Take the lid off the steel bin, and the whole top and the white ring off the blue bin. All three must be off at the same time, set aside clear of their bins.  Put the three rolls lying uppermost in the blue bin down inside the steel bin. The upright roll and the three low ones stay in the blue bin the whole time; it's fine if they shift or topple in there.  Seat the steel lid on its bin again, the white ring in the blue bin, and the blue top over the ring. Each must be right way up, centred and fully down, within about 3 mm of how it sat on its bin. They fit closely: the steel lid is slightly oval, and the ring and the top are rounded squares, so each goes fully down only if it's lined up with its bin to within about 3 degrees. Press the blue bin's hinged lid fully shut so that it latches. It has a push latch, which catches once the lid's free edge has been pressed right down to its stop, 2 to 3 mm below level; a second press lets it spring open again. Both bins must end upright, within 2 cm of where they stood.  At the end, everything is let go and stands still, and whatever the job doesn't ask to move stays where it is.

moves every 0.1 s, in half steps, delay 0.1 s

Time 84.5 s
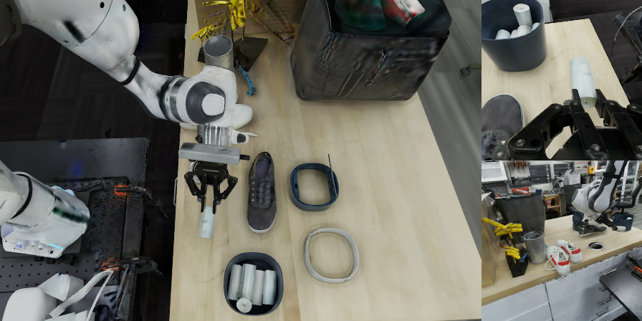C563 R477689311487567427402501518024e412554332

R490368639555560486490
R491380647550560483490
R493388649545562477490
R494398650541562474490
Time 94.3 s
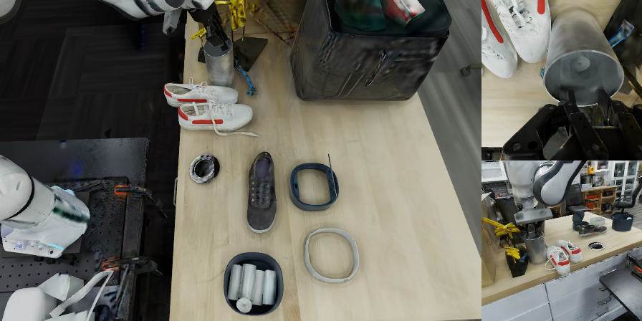C563 R486671439539592501496500600035e402559350

R496422456501488508493
R498472415504478512495
R499510381504470514500
R499536353508462515500
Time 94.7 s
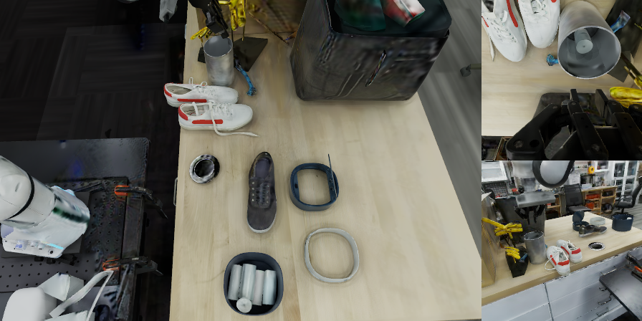C563 R487660433538592503491500600028e399553342

R497544337510458517500
R493542327510456517500
R491534326512454514500
R492524333512456512500
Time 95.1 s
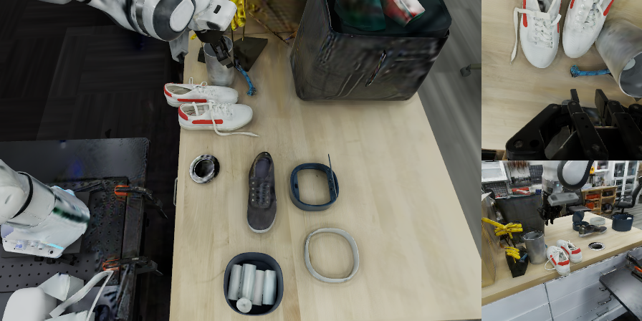C563 R490667410528595512472496596028e399548331

R490510378509466507500
R495508380509466505500
R492502420507474503500
R498504399507470505500
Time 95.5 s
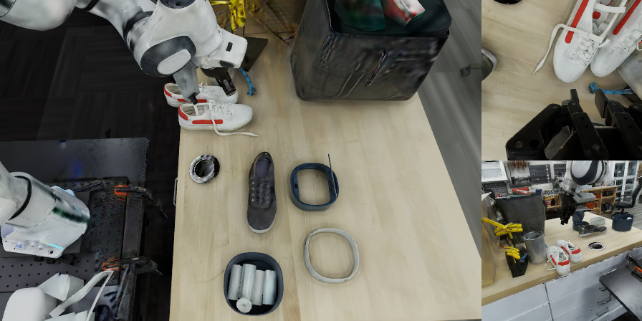C563 R489671390518596520456490589028e397545322

R502508374507466507500
R506508346506460511500
R509506327506458513500
R509504323506456513500
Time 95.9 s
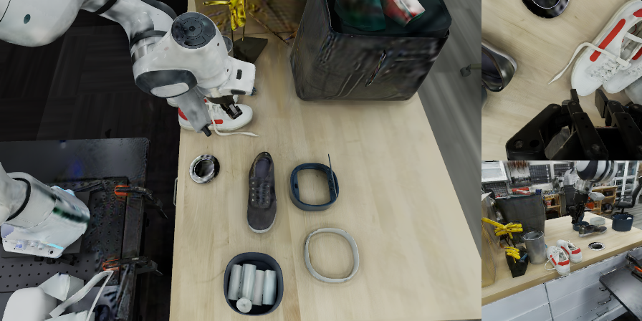C563 R490674372510597524441486580028e396544317

R507504325506456515500
R508504331506456515500
R515504336506456515500
R521506337504456514500
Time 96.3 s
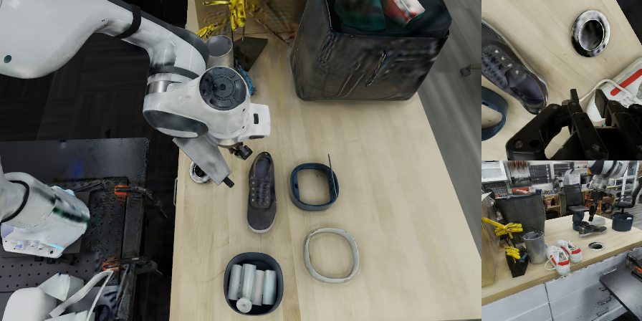C563 R490675345495596526427479565028e397544311

R526512333502456514500
R528518330498456514500
R532524328498456514500
R531526326496454517500
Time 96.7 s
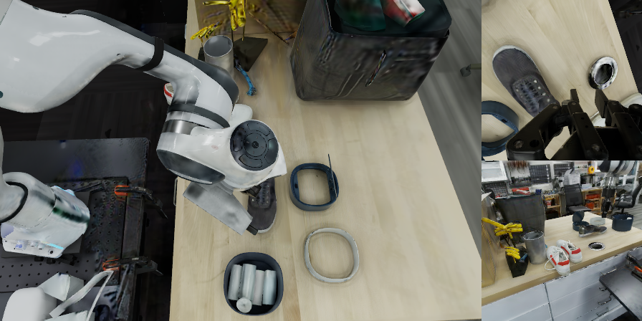C563 R490675320483596524416473547028e402545307

R533526325496454517500
R533526323494456517500
R535526323494456515500
R534524331494458515500
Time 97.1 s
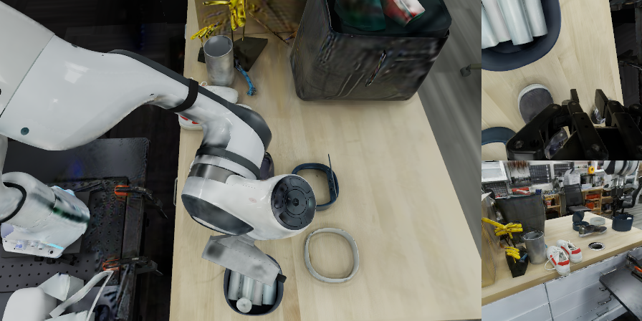C563 R492678294471594516410467529028e412550305

R531522340494460515500
R530520374496468513500
R526516403497476508500
R524512442499484506500
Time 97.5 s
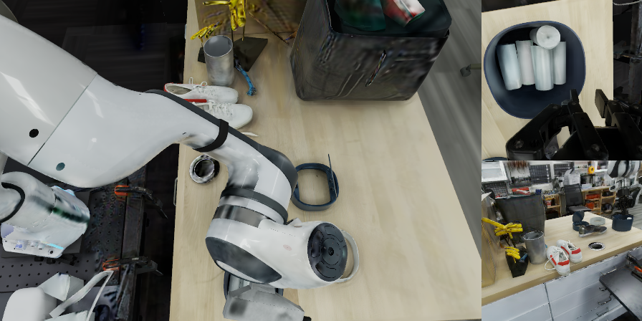C563 R494680273463593507408462514028e421555302

R519508467501490504500
R516504482500494502500
R512502486
R510502486
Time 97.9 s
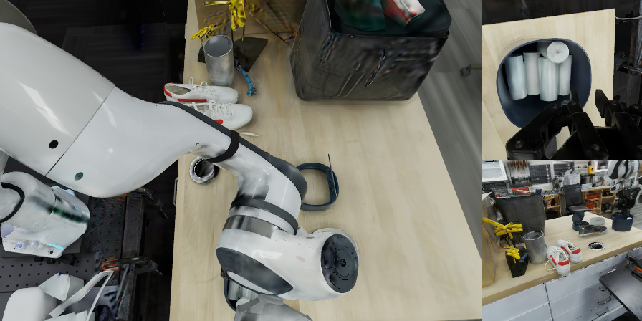C563 R495681269461592505409461510028e425557301

R510502486
R508504489
R506504489
R503504493
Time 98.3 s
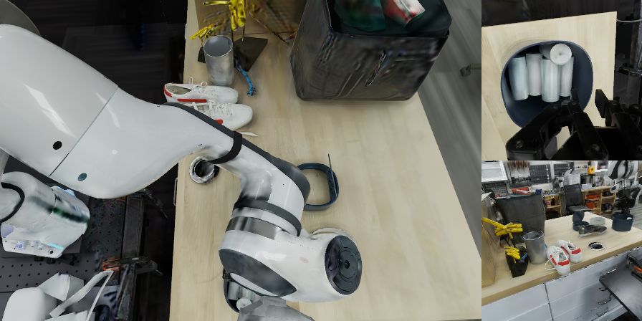C563 R496681268461592504408461509028e425558301

hold
hold
hold
R499498504
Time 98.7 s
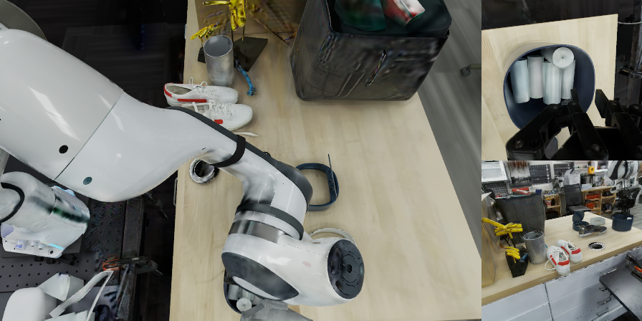C563 R496681267461592504409460509028e426559300

R499498504
R499498504
R499498504
R499498504
R499498504
R499498504
R499498504
R499498504
R499498504
R499498504
R499498504
R499498504
R498512502
R498528502
R498552500500504500500
R500572498
R505584495500504498500
R507590493498504498500
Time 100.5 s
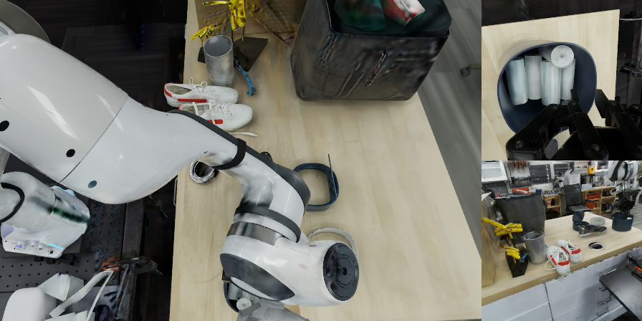C563 R495685268460591506409460510028e428560300

R507576491
R507562491
R505548491
R505542491
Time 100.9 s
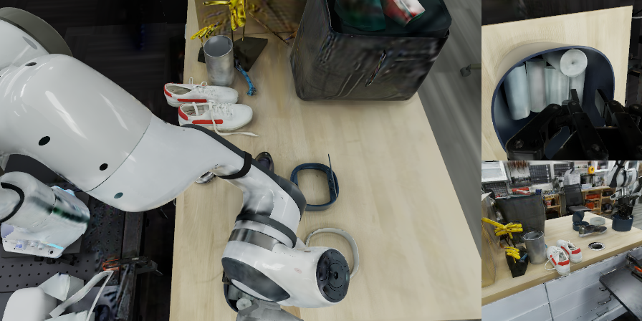C563 R494694268459591506410459511028e431563300

R503540492
R501540494
R499542494
R499542494
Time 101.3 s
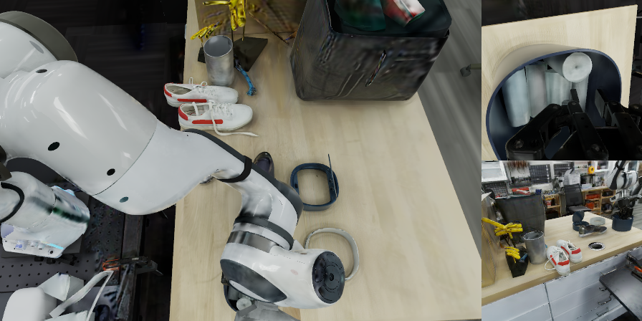C563 R494697267459591506409459511028e432564300

R501536494
R501530494
R503528493
R503526493
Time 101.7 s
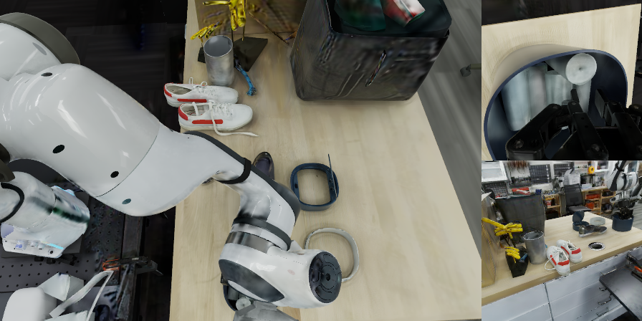C563 R493699268460591506409459511028e433564300

R503526493
R503526493
R503522493
R503518495
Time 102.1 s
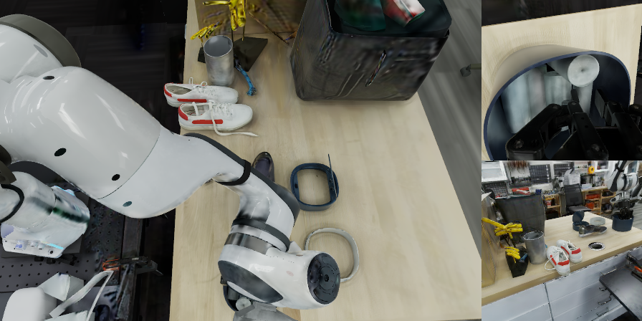C563 R493700267460592506409460512028e433565300

R501514496
R502510498
R502506498
R502506498
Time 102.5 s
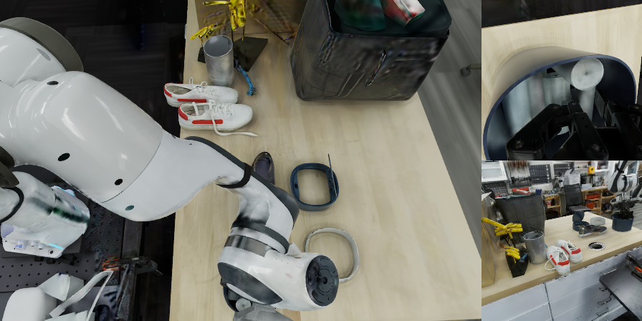C563 R493701267461592506409460512028e433565299

R502506498
R502506498
R502506498500500498472
R502506498500500498472
R502504500500500498475
R504500499500500500484
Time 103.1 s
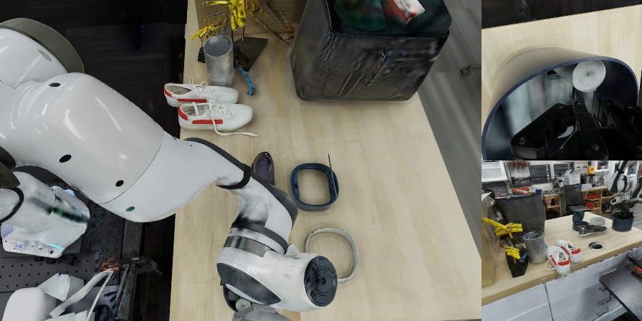C563 R493702267461592506409461512016e434565299

R504496499500500500484
R504496499500500500484
R504496499
R504496499
R504496499
R504496499
R504496501
R504496499
R502498502
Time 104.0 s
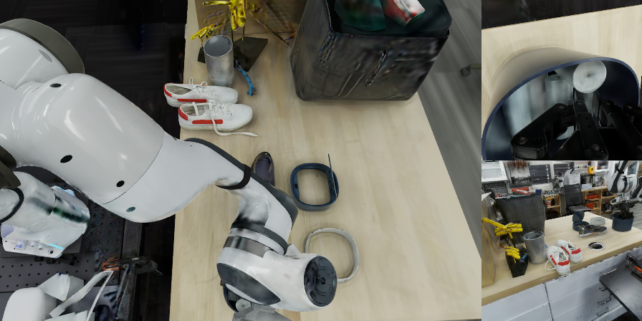C563 R493702267461592506409461512016e434565299

R502498502
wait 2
R502488502
R504476501
R508462501
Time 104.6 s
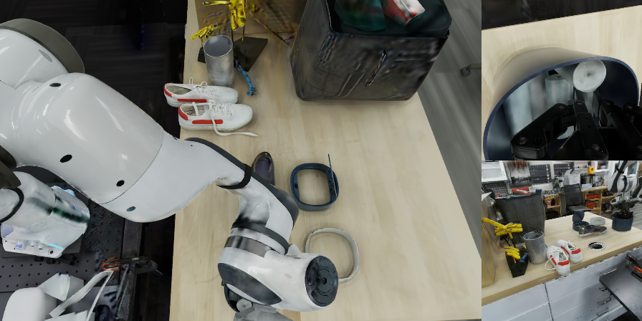C563 R494702266462592506409461512016e434565299

R508452501
R504440501
R500430502
R492402501
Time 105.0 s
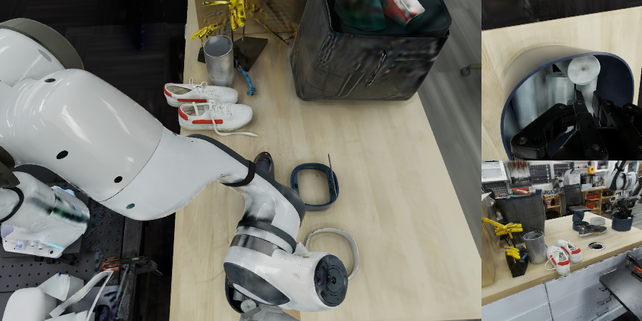C563 R497698267462592506408462512016e433565299

R486378500
R478362503498500500490
R470354504
R449382526495496491490
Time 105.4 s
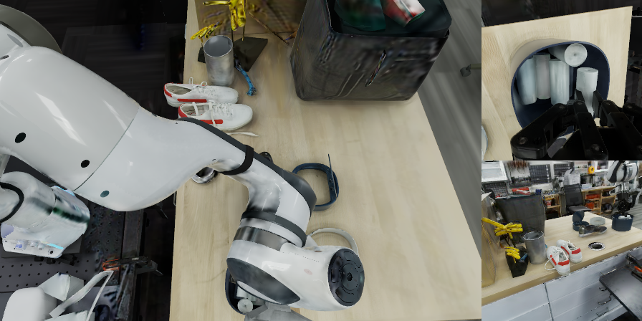C563 R500684268463593508408462510016e428560299

R430412547491490483490
R399448585491484469490
R377474617492478457490
R365496629493476452490
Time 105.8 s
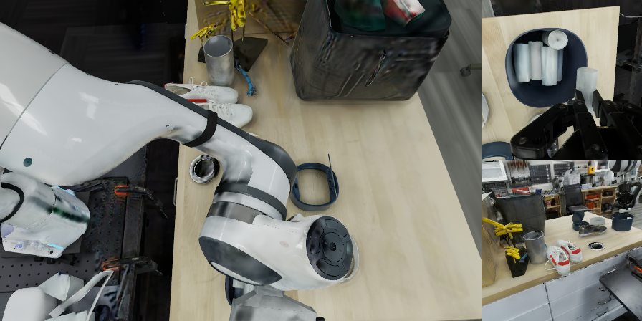C563 R496673273473596504404472506016e414551301

R359508630497476452490
R375544601498482460490
R396574576500486470490
R425614543499492482490
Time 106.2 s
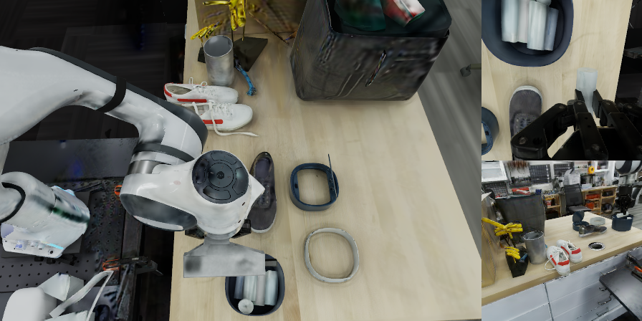C563 R483676290494600501400494495016e393543302

R449642522499496490490
R469638511
R480632505
R488600504
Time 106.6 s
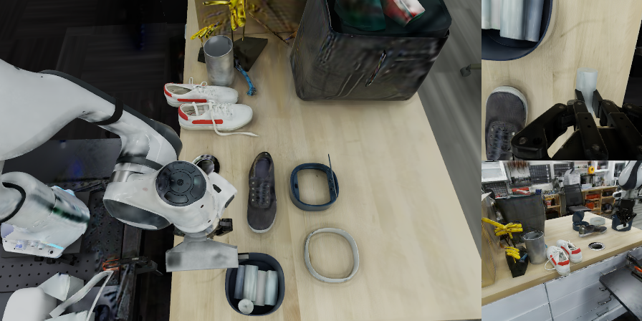C563 R477694294500600501400500494016e397544303

R491572505
R495546505
R499532504
R498518502
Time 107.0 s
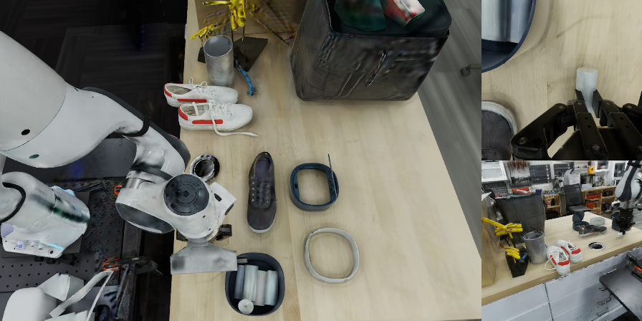C563 R476705294500600501400500494016e409548305

R496510501
R494504499
R492500499
R492500501
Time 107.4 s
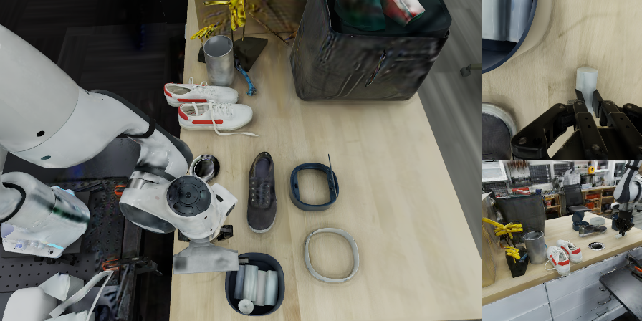C563 R476707294500600500400500493016e411549306

R492500501
R492500501
R492498501
R494498501
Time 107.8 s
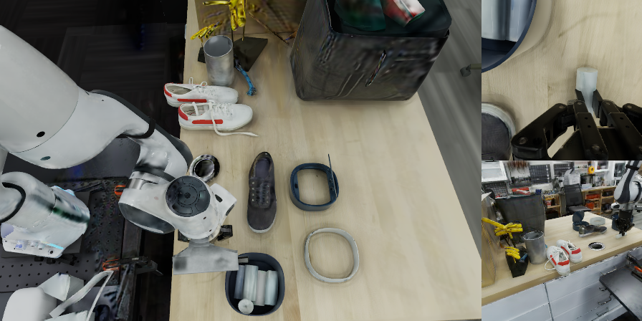C563 R476707294500600500400500493016e411549306

R496496501
R498496500
R498496500
R500496500
R500496500
R500496502
R500496502
R498496502
hold
